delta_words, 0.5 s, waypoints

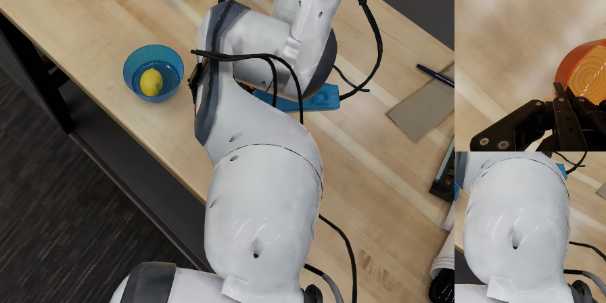R 55 919 491, -19 98 -3, -97 -19 -15, 4. Camera 1002, 0 92 40, 100 0 0

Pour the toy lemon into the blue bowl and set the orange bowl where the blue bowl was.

R left 8 down 54 away 1 tipnear 1 tipleft 4 close 4
